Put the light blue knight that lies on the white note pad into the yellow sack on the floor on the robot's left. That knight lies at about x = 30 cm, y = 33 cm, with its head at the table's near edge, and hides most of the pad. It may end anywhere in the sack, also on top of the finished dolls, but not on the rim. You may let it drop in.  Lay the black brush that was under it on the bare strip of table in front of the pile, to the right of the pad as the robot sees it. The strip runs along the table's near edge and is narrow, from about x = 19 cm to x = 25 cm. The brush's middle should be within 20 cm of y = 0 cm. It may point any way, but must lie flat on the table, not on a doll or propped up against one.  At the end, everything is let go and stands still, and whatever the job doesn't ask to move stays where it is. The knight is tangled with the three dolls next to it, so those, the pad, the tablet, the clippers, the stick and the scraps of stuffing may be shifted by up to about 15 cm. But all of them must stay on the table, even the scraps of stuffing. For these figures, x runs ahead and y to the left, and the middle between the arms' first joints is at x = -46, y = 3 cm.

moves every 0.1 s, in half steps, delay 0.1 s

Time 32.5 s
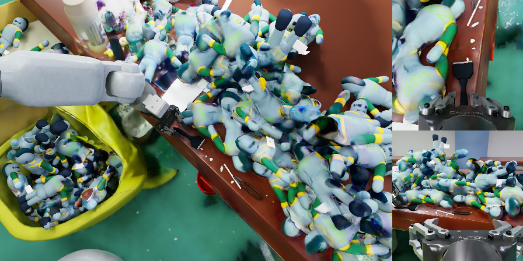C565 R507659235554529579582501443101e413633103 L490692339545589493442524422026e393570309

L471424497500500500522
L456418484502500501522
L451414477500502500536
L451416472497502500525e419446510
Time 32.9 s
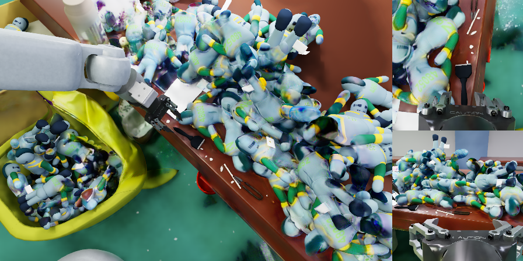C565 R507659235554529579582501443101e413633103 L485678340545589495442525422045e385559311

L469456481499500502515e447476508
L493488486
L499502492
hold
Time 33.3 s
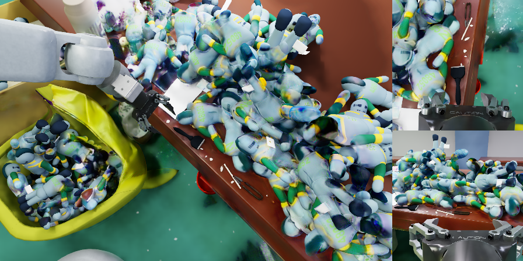C565 R507659235554529579582501443101e413633103 L479668336545589494442525423069e375552313

hold
hold
hold
hold
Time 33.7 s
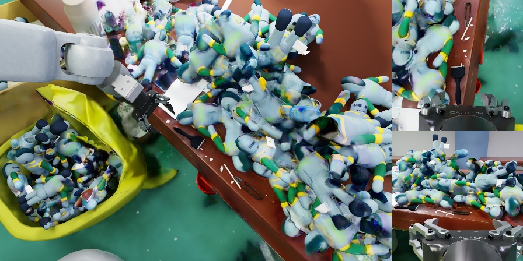C565 R507659235554529579582501443101e413633103 L479668336545589494442525423069e375552313

hold
hold
hold
hold
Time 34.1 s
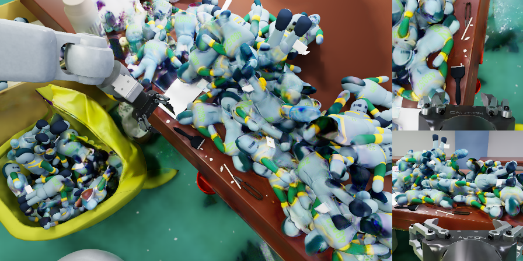C565 R507659235554529579582501443101e413633103 L479668336545589494442524422069e375552313

hold
hold
hold
hold
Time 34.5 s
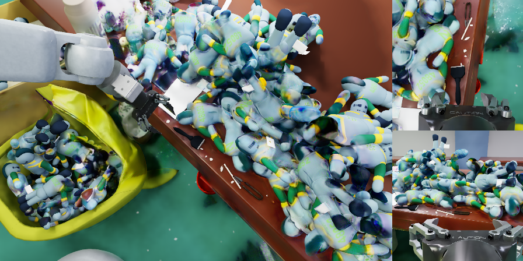C565 R507659235554529579582501443101e413633103 L479668336545589494442524422069e375552313

done
